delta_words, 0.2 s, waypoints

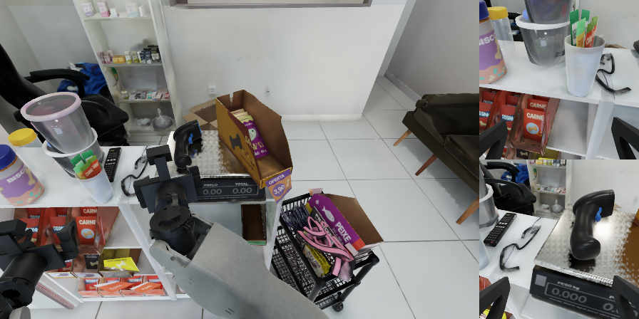R -168 405 394, -31 30 90, 95 -1 32, 89. L -434 486 296, -22 22 95, 97 0 23, 89. Base. Camera 588, 0 67 74, 100 0 0

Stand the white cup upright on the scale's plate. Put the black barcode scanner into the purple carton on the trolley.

R right 0 tipaway 0 open 1 L right 0 tipaway 0 B509496500
